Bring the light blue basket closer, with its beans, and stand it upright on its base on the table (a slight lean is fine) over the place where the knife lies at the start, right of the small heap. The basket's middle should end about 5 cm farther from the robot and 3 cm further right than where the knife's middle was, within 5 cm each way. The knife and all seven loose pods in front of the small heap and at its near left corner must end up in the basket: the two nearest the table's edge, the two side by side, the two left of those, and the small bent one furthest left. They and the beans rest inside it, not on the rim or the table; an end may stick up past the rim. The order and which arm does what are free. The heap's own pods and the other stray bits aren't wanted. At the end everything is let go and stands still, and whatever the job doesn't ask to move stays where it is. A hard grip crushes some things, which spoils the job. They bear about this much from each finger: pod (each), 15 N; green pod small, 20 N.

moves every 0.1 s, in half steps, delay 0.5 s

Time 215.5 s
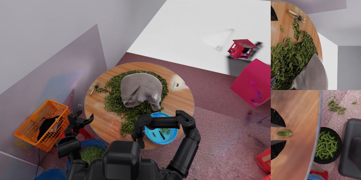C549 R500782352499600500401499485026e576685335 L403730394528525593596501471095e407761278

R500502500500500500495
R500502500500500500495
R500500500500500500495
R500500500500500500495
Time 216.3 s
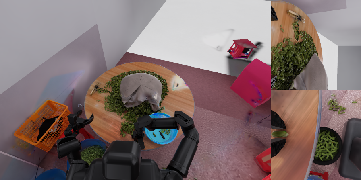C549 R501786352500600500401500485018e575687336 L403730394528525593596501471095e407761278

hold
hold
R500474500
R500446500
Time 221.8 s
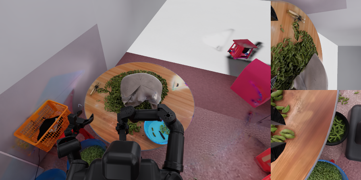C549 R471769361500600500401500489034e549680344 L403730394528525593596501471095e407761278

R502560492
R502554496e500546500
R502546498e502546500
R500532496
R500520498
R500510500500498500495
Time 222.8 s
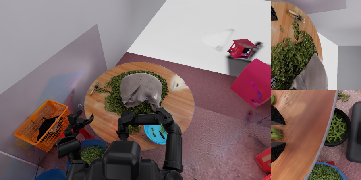C549 R471785360500600500401500489034e547691344 L403730394528525593596501471095e407761278

R500502500500500500495
R502500500500500500495
R502500500500500500495
hold
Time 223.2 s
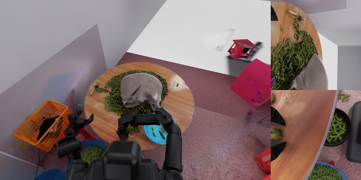C549 R471786360500600500401500489030e547691344 L403730394528525593596501471095e407761278

hold
hold
hold
R500474500
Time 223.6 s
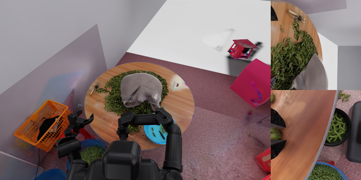C549 R471786360500600500401500489025e547691344 L403730394528525593596501471095e407761278

R502446500
R504430504e524478497
R510428504e530480495
R506458500
R498484502
hold
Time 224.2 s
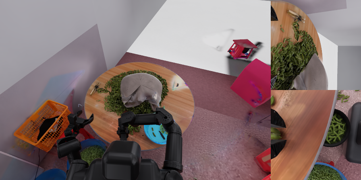C549 R471783359500600500401500489024e548690344 L403730394528525593596501471095e407761278

hold
hold
R522486497
R546474496
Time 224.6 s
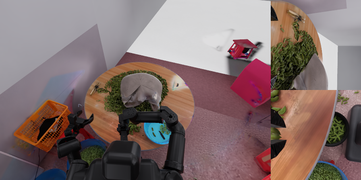C549 R473772360500600500401500489024e553686344 L403730394528525593596501471095e407761278

R574458497
R588448494
R606444495
R616446493
R622458493
R626470492
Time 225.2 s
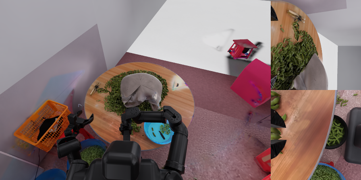C549 R480769360500600500401500489024e559684342 L403730394528525593596501471095e407761278

R628486492
R630494492
R628514492
R622528495
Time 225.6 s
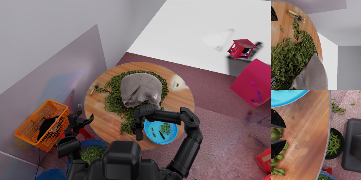C549 R502758358500600500401500489024e579679332 L403730394528525593596501471095e407761278

R582570494
R542604496
R516604491
R506590496
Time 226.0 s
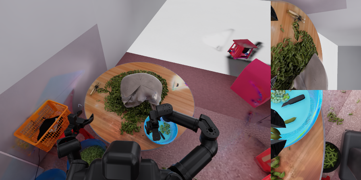C549 R526756357500600500401500488024e595678319 L403730394528525593596501471095e407761278

R500564496e491512512
R502544494e492504510
R502518502
R502504502
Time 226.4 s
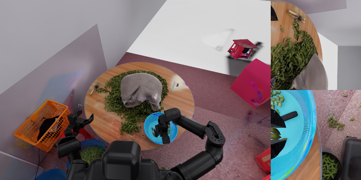C549 R544771356500600501401500488024e602684311 L403730394528525593596501471095e407761278

hold
hold
R500498500500500500511
R500494500500500500511
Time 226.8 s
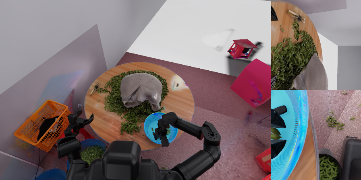C549 R544783356500600500401500489024e601687313 L403730394528525593596501471095e407761278

R500470500500500500509
R500448500
R498416504
R496396504
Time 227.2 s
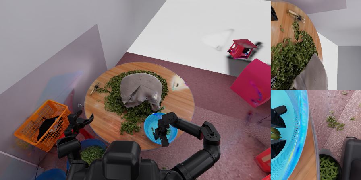C549 R544783356500600500401500489024e600687313 L403730394528525593596501471095e407761278

R459396514504502500500
R423406517504506500500
R387446519502508500500
R371484522502510500500
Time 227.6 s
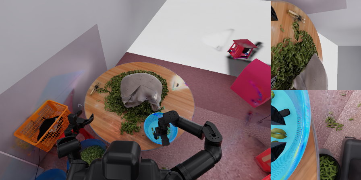C549 R544778356500600499401500489034e601685312 L403730394528525593596501471095e407761278

R365504516500512500500
R367508518500514500500
R367518520500514500500
R367526520500516500500e391500565
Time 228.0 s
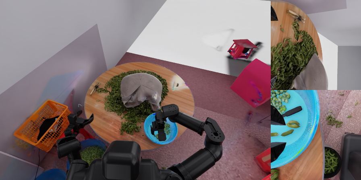C549 R533757358500600500400500493034e597678316 L403730394528525593596501471095e407761278

R371536518498514500500e386508555
R377542519500512500500
R393542517500510500500
R406536512498508500500
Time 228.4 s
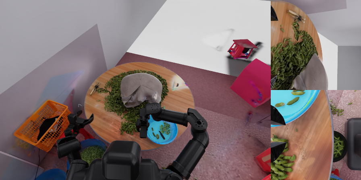C549 R505757363500600501400500504034e581675331 L403730394528525593596501471095e407761278

R432526511
R450518508
R476508505
R492502500e498512500
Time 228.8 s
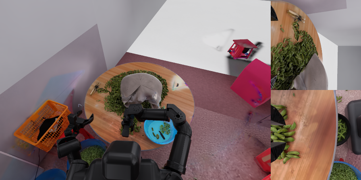C549 R479764367500600501401500514034e558678341 L403730394528525593596501471095e407761278

Re504510500
hold
hold
hold
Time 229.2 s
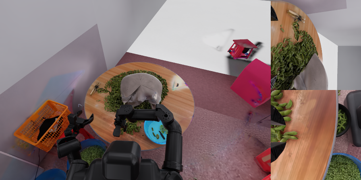C549 R466769369500600500401500516034e545682344 L403730394528525593596501471095e407761278

hold
R500520496
R498540492502502500500
R499556488500504500500
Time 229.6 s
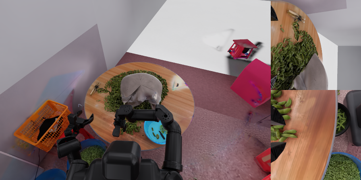C549 R466769368500600500401500517034e545684345 L403730394528525593596501471095e407761278

R497560488498504500500
R500554492e496546498
R500544496e498544498
R498530496
R498520498
R498510498500500500495
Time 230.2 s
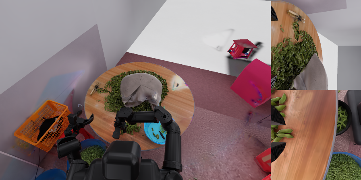C549 R465777368499600501402499519034e544688345 L403730394528525593596501471095e407761278

R500504498500500500495
R500500498500500500495
R500502498500500500495
R500502498500500500495
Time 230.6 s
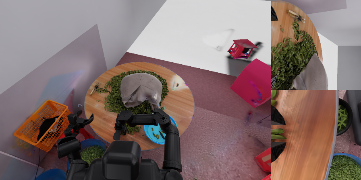C549 R466784367500600500402500520034e544694344 L403730394528525593596501471095e407761278

R500500498500500500495
R500500498500500500495
R500500500500500500495
R500500500500500500495
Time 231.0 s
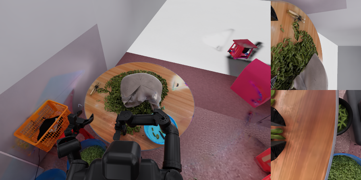C549 R466786367500600500402500520029e544695344 L403730394528525593596501471095e407761278

R500500500500500500495
R500500500500500500495
hold
hold
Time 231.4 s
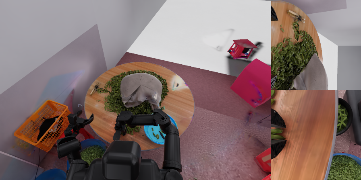C549 R465786367500600500402500520023e544695344 L403730394528525593596501471095e407761278

hold
R500474500
R500448500
R504428504e522480499
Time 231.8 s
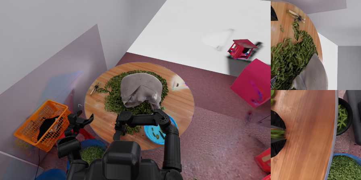C549 R465786367500600500402500520020e544694344 L403730394528525593596501471095e407761278

R512428503e528480499
R506458502
R500484500
hold
hold
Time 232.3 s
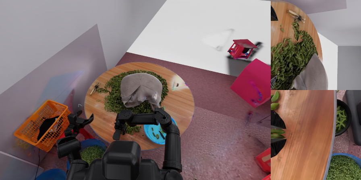C549 R466779367500600500402500520019e545692344 L403730394528525593596501471095e407761278

hold
R524486499
R548474502
R576458509
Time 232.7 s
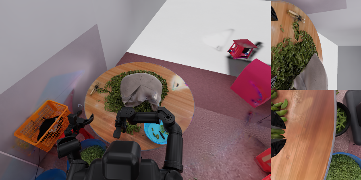C549 R467772368500600501402499520019e548690344 L403730394528525593596501471095e407761278

R592450508
R609446511
R619448509
R625458511
R627468510
R631484510
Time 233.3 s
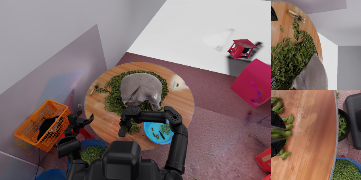C549 R480766368500600500402500520019e560686341 L403730394528525593596501471095e407761278

R635494512
R633510512
R629522514
R588566508
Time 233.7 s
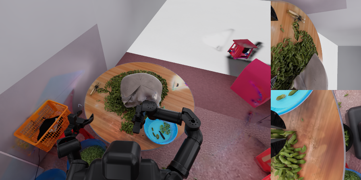C549 R501758370500600500402499520019e578681334 L403730394528525593596501471095e407761278

R550606504
R522610495e492528510
R508594496e487522515
R502564498
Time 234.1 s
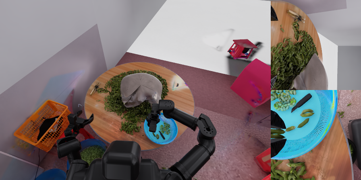C549 R532757372499600501402499519019e594682321 L403730394528525593596501471095e407761278

R504546496
R502522502
R500508500
hold
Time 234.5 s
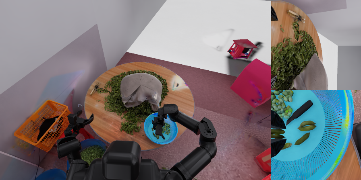C549 R541775373499600501402499520019e596687318 L403730394528525593596501471095e407761278

hold
hold
R500498500500500500511
R500496500500500500511
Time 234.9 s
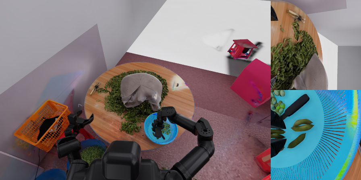C549 R542783373500600500402500520019e595689320 L403730394528525593596501471095e407761278

R500472500500500500509
R500448502
R498414506502500500521
R496394502502498500520
R458394506502508502515
